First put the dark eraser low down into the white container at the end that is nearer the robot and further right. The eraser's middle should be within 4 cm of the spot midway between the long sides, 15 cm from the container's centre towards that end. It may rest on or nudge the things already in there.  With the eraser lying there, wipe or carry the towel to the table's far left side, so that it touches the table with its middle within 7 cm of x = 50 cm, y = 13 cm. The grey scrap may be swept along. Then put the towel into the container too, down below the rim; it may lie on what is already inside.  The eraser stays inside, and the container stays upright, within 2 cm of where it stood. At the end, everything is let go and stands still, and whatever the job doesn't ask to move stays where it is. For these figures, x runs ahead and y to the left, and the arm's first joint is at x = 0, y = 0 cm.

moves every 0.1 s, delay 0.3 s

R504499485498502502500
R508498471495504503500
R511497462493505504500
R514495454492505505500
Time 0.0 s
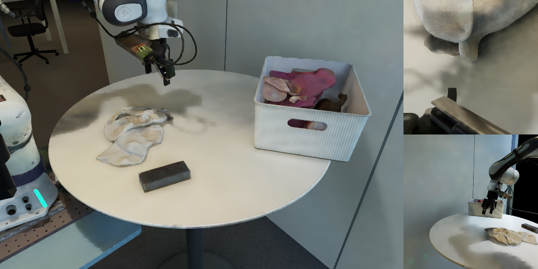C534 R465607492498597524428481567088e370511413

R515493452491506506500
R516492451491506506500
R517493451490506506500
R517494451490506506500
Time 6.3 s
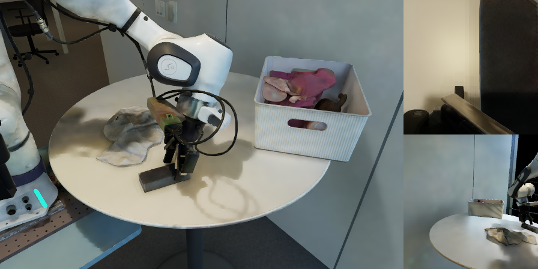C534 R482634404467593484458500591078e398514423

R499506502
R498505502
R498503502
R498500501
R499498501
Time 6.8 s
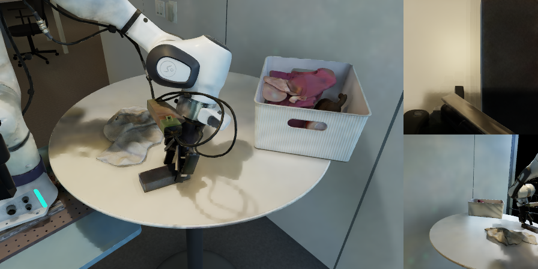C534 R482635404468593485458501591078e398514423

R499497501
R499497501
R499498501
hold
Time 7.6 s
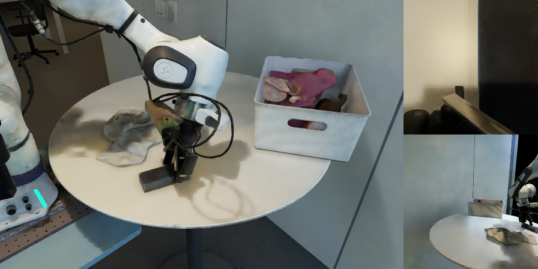C534 R481635405469594486458500591078e397514423

R501500500499500500460
R501500500499500500460
R501500500499500500460
R500500501500501500460
R500500501500501500460
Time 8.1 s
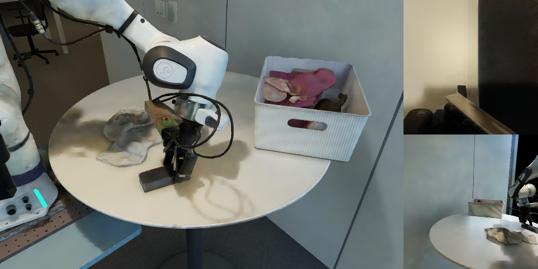C534 R481635405469594485458501591064e397514423

R500501501500500500460
R500501501500500501460
R500501501500500501460
hold
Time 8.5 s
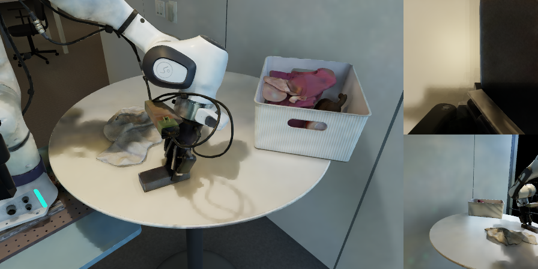C534 R481635405470594485458501591047e397514423

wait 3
R502487501500492501490
R503474501499484501490
R505461502499477501490
R505450502499473501490
R504445502500472501490
R503443500500471501490
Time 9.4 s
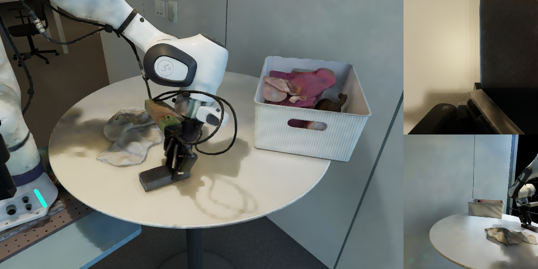C534 R482632405470593480449502586047e395513422

R503444500500471501490
R503445500500471501490
R505447501500471501490
R507448502500471501490
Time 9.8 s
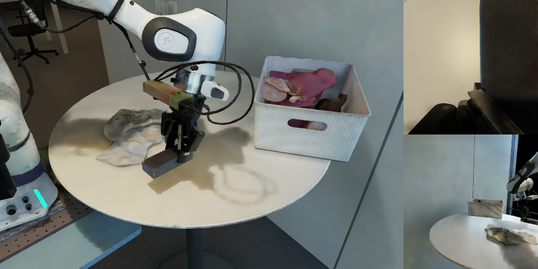C534 R484619406476593472428503570047e389512420

R511450504500470502490
R514451505499470502490
R518454508499470502490
R522456509499471502490
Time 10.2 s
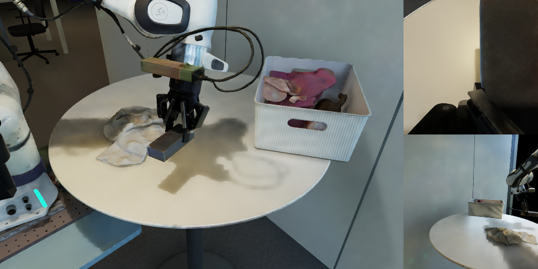C534 R487605407484593466412503548047e383511418

R529460513499472502490
R534462515498473502490
R540469517498475502490
R545476518497477503490
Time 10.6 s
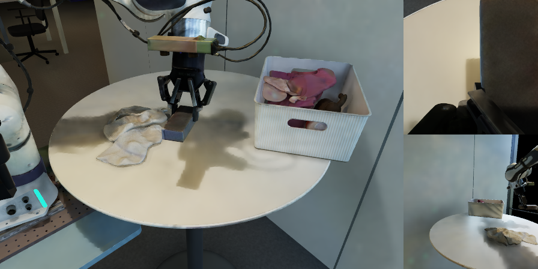C534 R492595410493593463403503525047e380510417

R549483519497478503490
R540489514498484502490
R542494516498485502490
R545496518499484501490
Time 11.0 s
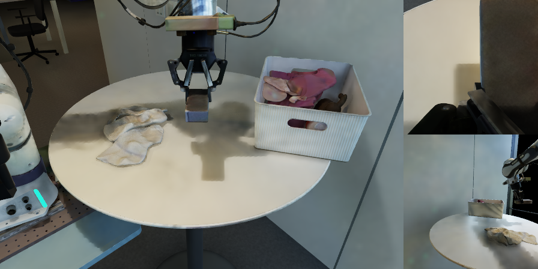C534 R501587415501592461400502502047e383511419

R550497521500482501490
R541497518501486501490
R542498519501485501490
R545498521501484501490
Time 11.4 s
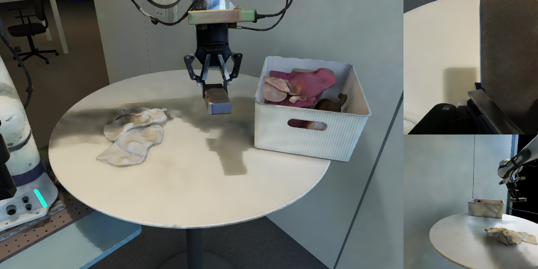C534 R512586420507591458401501486047e391512424

R550498524501482501490
R540498519502486501490
R542499520501485501490
R545499521501484501490
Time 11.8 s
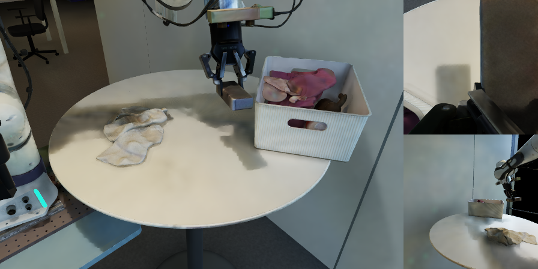C534 R522586425512590459404500472047e397514429

R551498523501481501490
R542498518501485501490
R544499517501485501490
R547499518501484501490
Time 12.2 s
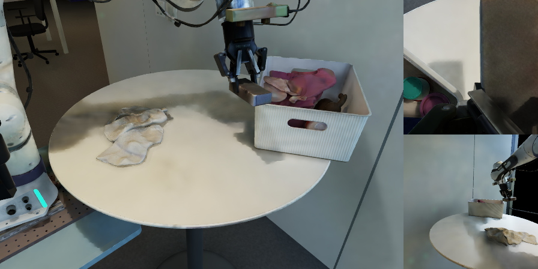C534 R532587431517590461409499459047e404517433

R552499521501482501490
R543498517501486500490
R545499518501485500490
R548499519501484500490
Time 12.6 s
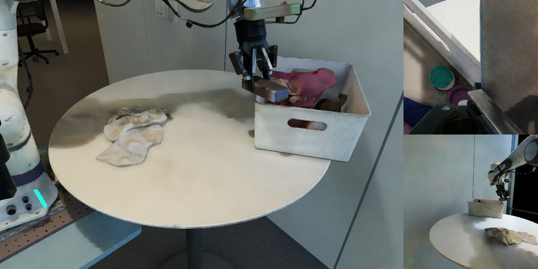C534 R542587436521590462415498447047e411521437

R551498521502482500490
R544498517502485500490
R541498515501487500490
R537497513501488500490
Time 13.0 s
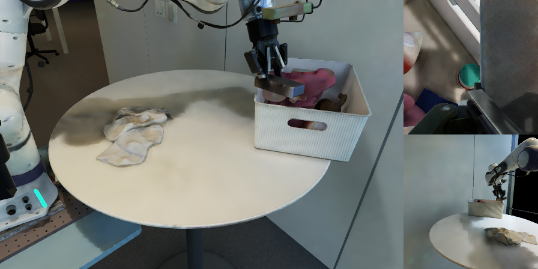C534 R552588442525590465423497436047e418526441

R535497513501489500490
R531497511502490500490
R527497509502491500490
R522496507502492500490
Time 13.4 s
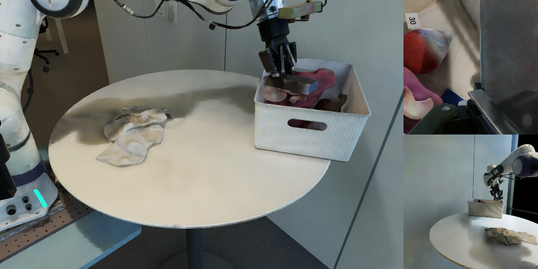C534 R561589446528590467430496428047e424531443

R519496506502493501490
R518496506502493501490
R517496506502494501490
R516497506502494501490
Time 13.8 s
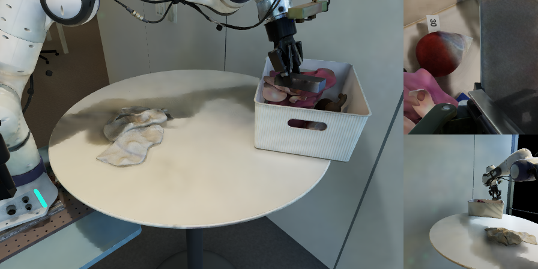C534 R566589448531590469435496424047e428535443

R512497504502495501490
R509497503502496501490
R507496502502497501490
R505496501502497501490
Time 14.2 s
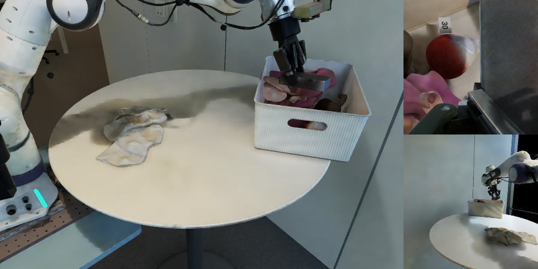C534 R569589449532590470437496422047e430538444

R505496501502497501490
R504496501502497502490
R504496500
R503498500
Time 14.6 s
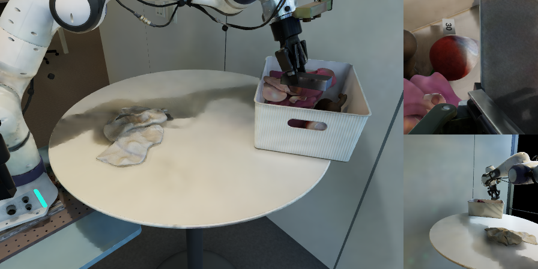C534 R570589450532590470438496422047e431539444

R503499501
hold
hold
hold
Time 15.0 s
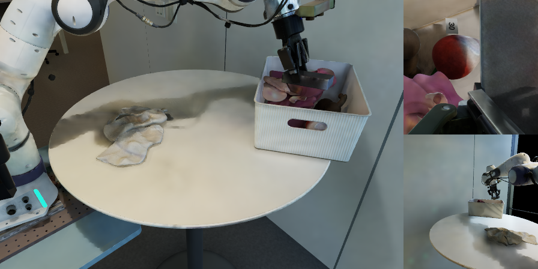C534 R570588449532591472440497420047e432540443

hold
hold
hold
hold
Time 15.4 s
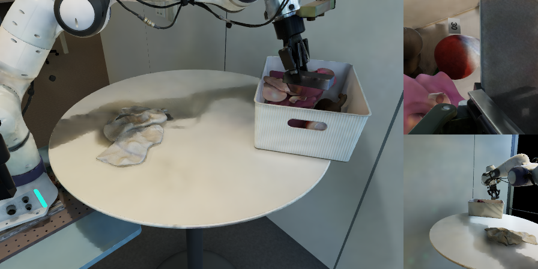C534 R571588450531591472440497420047e433541443

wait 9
R500514496501501501490
R502529494502501502490
R504543492503501503490
R507552492503501503490
R511556493503500502490
R512556495504500502490
R511544498503499501490
R511542498503499500490
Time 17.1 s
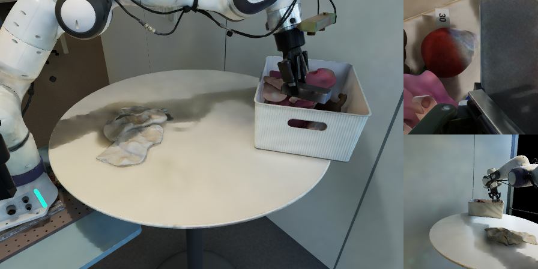C534 R570598447527593473438495421047e434542443

R510542498502498499490
R509543499502498498490
R508541499502498498490
R507537500502498498490
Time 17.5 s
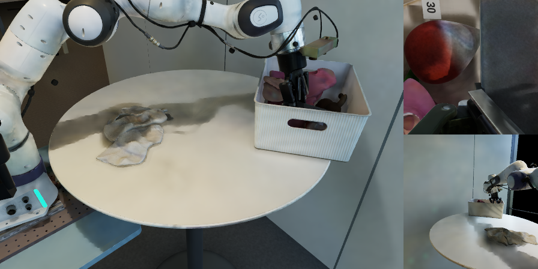C534 R572613444523594475438495422047e438546442

R506531500
R505525501
R505522502
R505519503
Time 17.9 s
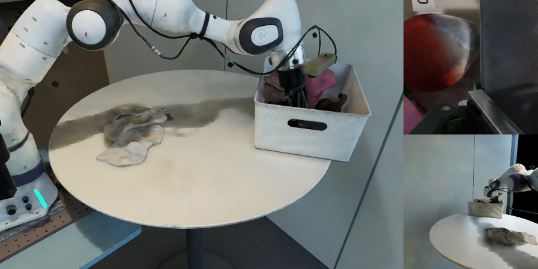C534 R573623443524594475438495421047e439548442

R505517503
R505517503
R505517503
R505517503
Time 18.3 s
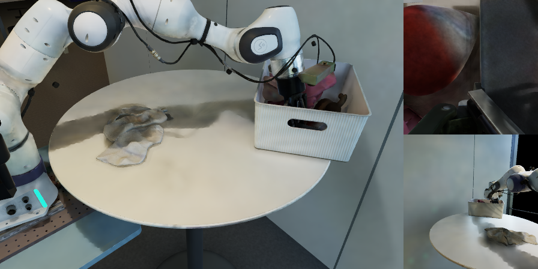C534 R573627442524594475439495421047e440549442

R505514503
R505511503
R505509504
R504508504
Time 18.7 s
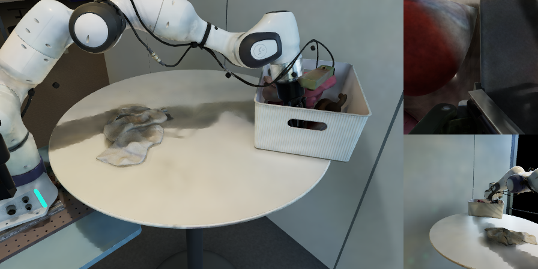C534 R573630442524594475439495421047e440550442

R503507503
R502505502
R501503501
R500502501
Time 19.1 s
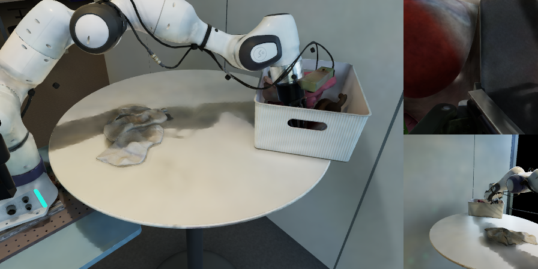C534 R574631442525594476439496421047e440550442

R500502501
R500502501500501500514
R500502501500501500514
R500502501500501500514
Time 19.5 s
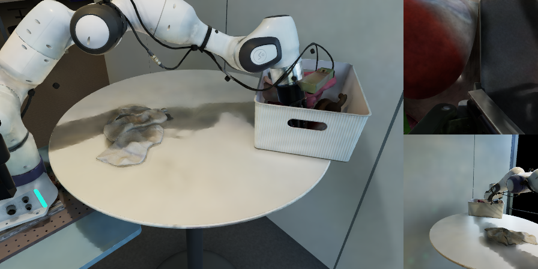C534 R574632442526594477439497421047e440550441

R500501500500500501508
hold
hold
hold
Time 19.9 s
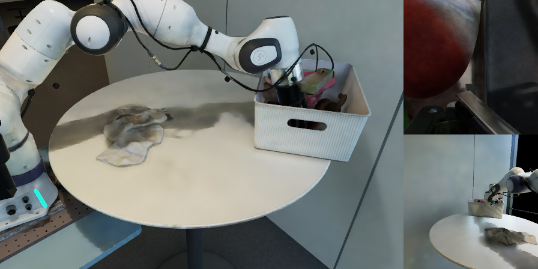C534 R574633443526594477439497421061e441550442

hold
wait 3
R497478503499500499500
R494458507
R490436511499500497500
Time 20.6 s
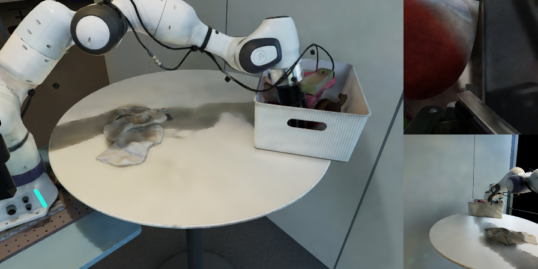C534 R574633442525594477439497421062e440550441

R486419512499500496500
R482410511498500495500
R480409509497500495500
R475413506496500495500
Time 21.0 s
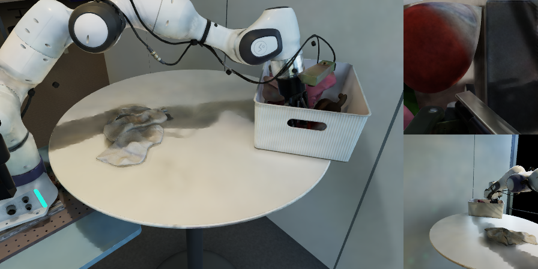C534 R574621445527594478439499421062e438547442

R472418504495501495500
R464436501495501496500
R457452499496500498500
R450467497496500499500
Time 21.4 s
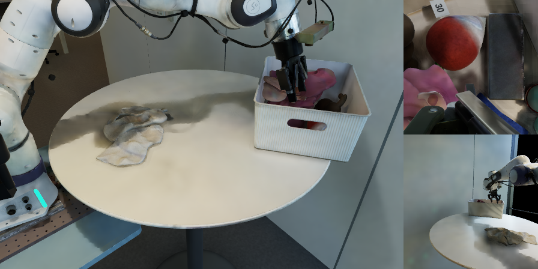C534 R569596450531593479440502420062e431538441

R457480494497500499500
R452490493497500499508
R447496492498499499508
R442500493498498499505
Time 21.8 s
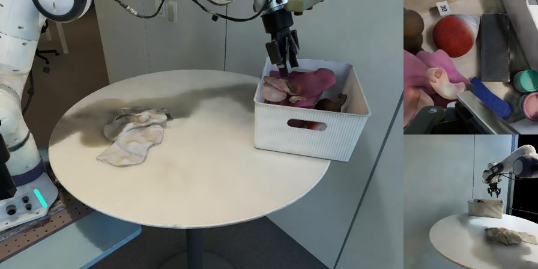C534 R561583453532592478441501419062e422529440

R451500493499497498500
R449500494499497498505
R447501494500497498505
R442503495500496497500
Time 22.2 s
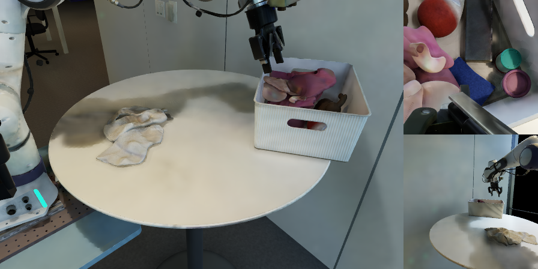C534 R549582453530592477442499419070e413522438

R451503496500497497500
R449504497500496497505
R447505498500496497505
R443506498500496497500
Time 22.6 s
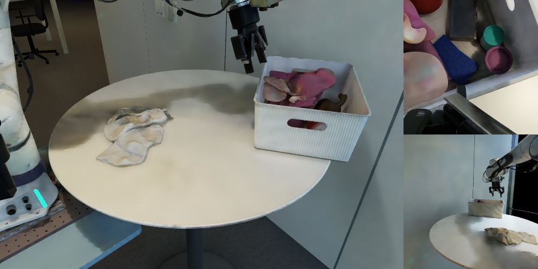C534 R537583452530593478444498417075e402516433

R452505499500496496500
R450506499501496496505
R448507499501496496505
R444509499501495497500
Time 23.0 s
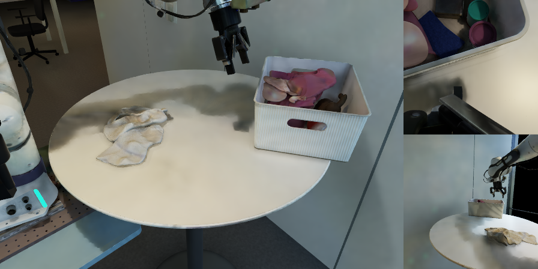C534 R526583452529593478445498416080e393513429

R453508499501496496500
R452509499501496496500
R450511499501496496500
R446514500501495496500
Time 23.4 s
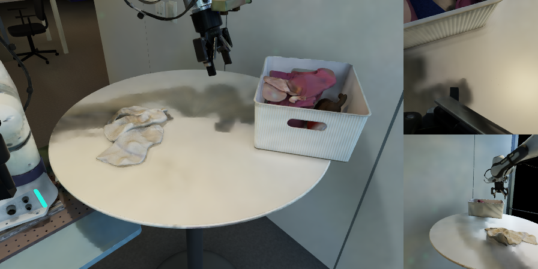C534 R512585453529594480448498415085e382511423

R455512500501495496500
R454513500501495496500
R452514500501495496500
R448516500502495496500
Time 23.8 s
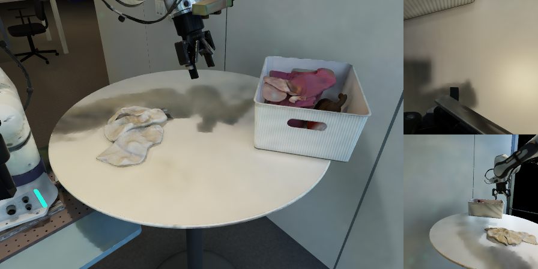C534 R500588453529594481450497413085e373510418

R456514501502496496500
R455515501502496496500
R454517501502495496500
R450520501501495496500
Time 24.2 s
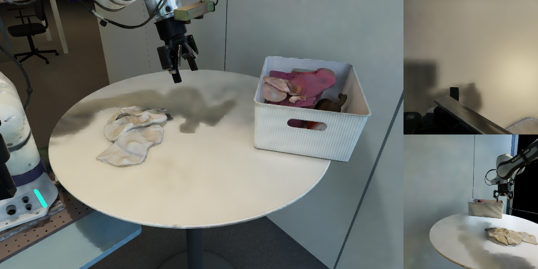C534 R490590453528594482453497412085e365511413

R457518501501495496500
R456519501502495495500
R455520501502495496500
R452522501502495496500
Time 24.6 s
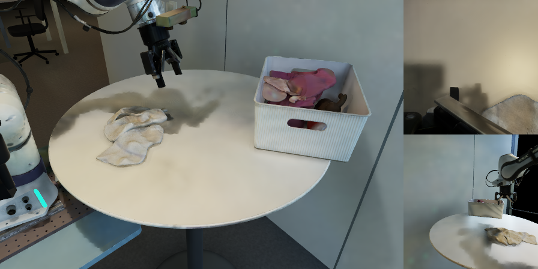C534 R479594453528594483455497411085e356513408

R459519501502495496500
R462518501502496496500
R466517501502496496500
R469516501502497496500
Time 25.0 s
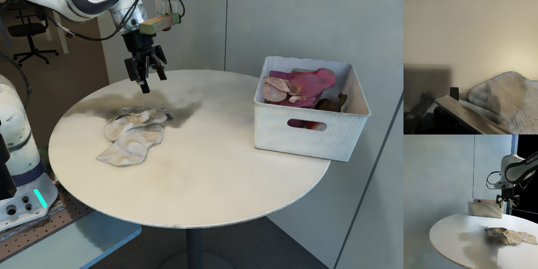C534 R466599454528595484458497409085e348517402

R472515502502497497500
R475514502502497497500
R478513502502497497500
R480512502502498498500
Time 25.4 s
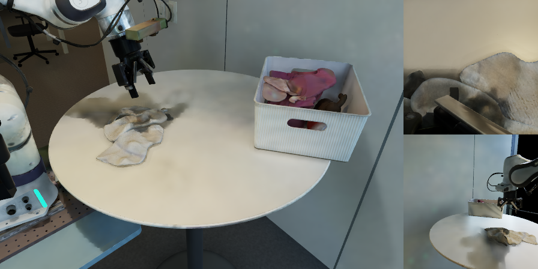C534 R459602454530594485460498408085e342520397

R481511502502498498500
R482511502501498498500
R482511503501498498500
R484510503
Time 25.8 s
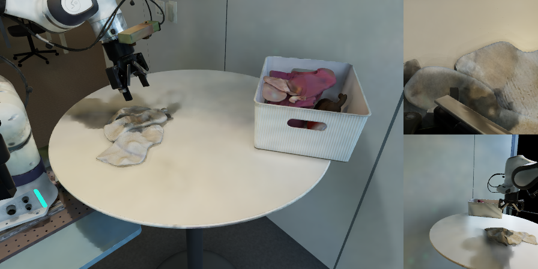C534 R456603454530594486461499408085e339523395

R486509502
R488508502e496511483
R490508502e497510484
R491507502
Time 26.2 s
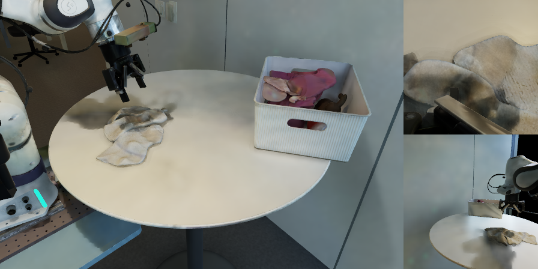C534 R453604454531594486462499408085e337524393

R492507501
R494506500
R496504499
R499502499
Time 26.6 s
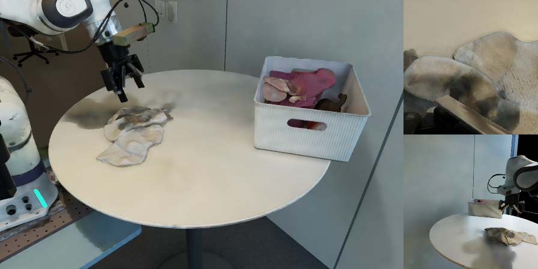C534 R452605454531594486462499408085e337525392

hold
R502500500
R503500501
R503500501
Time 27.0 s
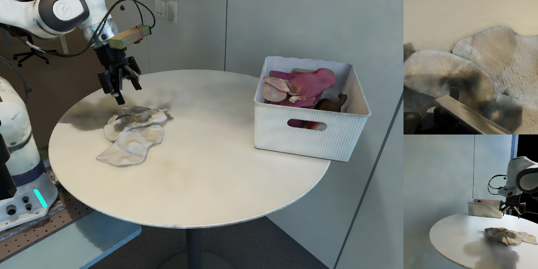C534 R450606454532594487463500407085e336527389

R503500502
R503500502
R503500501
R502500501
R502501501
hold
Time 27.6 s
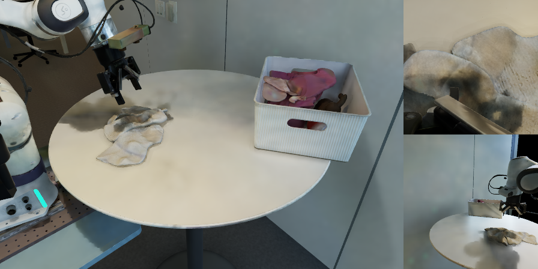C534 R450606454532594488463501407085e336527389

hold
hold
R501498499
R501498499
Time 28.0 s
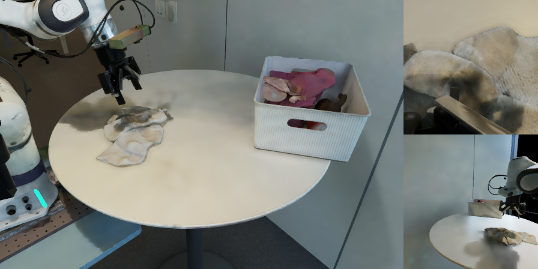C534 R451606454532594488463501407085e336527389

R501497499
R501498499
hold
hold
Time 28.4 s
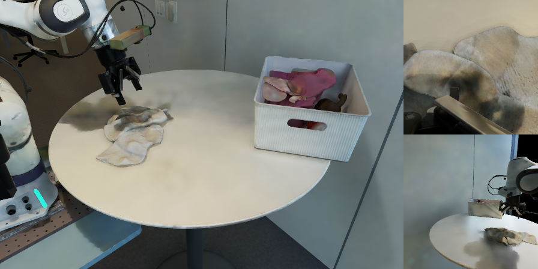C534 R451606455532594488463501407085e336527389

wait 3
R500515501500499500500
R500530502500498500500
R500538502500497500500
R499548502
R498551502501498501500
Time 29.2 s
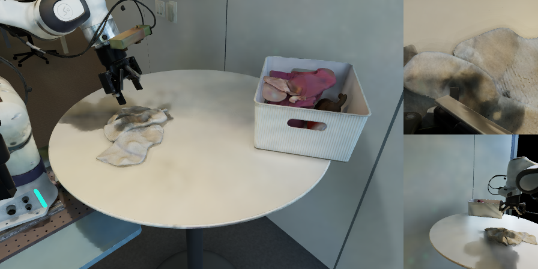C534 R451607454532594488463501407085e337526390

R498546502
R498546502
R498545502e523485514
R498540501e522487513
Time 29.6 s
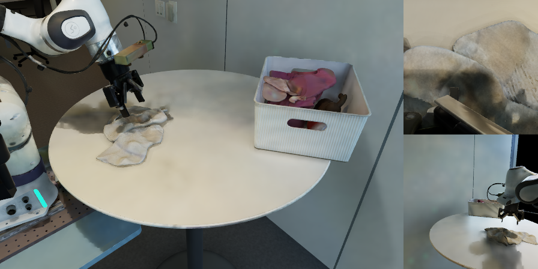C534 R452620455532594488466499406085e341522394

R497536501
R497524502502499500460
R497514502502499500460
R497508501502500499460
